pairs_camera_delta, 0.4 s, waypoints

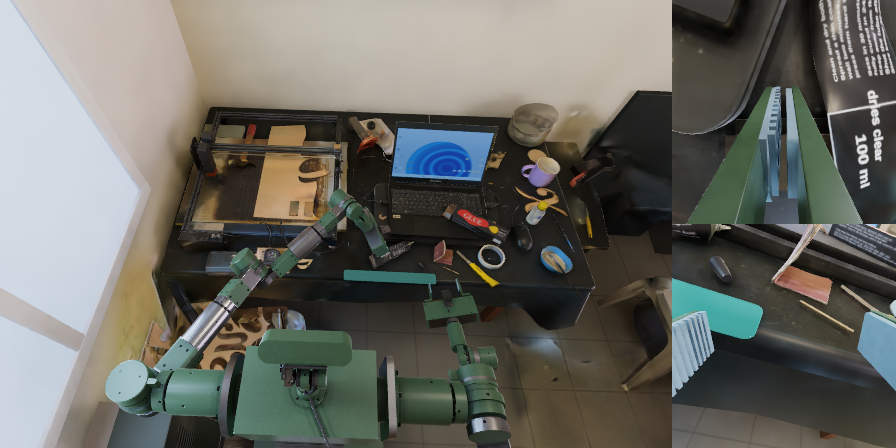R 361 207 1288, 4 -59 81, 96 -20 -19, 86. L 165 69 1373, 39 38 84, 32 80 -51, 4. Camera 1214, 2 -54 -84

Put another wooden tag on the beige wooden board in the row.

R: position x=+0 y=+0 z=+0 rotation rx=+0.0 ry=+0.0 rz=+0.0 | L: position x=-1 y=+4 z=+7 rotation rx=+0.1 ry=-0.2 rz=+0.1 grip=-1
